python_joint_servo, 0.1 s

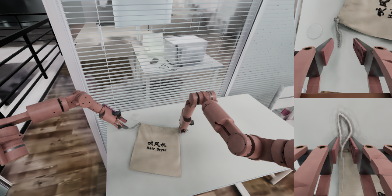R joints -41 103 118 -42 -24 69 101, 634 -211 23, 28 -3 -96, -96 8 -28, 20. L joints -135 -81 137 -60 -58 51 38, 631 132 76, 23 -53 -81, -96 -24 -12, 40. Torso joints 135. Base. Camera 56 -1 716, 79 0 -61, 0 -100 0
right.servo_j([-0.713, 1.802, 2.066, -0.727, -0.411, 1.197, 1.759])
right.gripper.move(0.020)
left.servo_j([-2.360, -1.412, 2.387, -1.047, -1.005, 0.882, 0.667])
left.gripper.move(0.040)
torso.move(0.135)
base.move(0.000, 0.000, 0.000)

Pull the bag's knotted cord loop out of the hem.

right.servo_j([-0.706, 1.800, 2.066, -0.712, -0.410, 1.190, 1.756])
right.gripper.move(0.000)
left.servo_j([-2.355, -1.412, 2.385, -1.044, -1.005, 0.875, 0.657])
base.move(0.000, 0.000, -0.001)
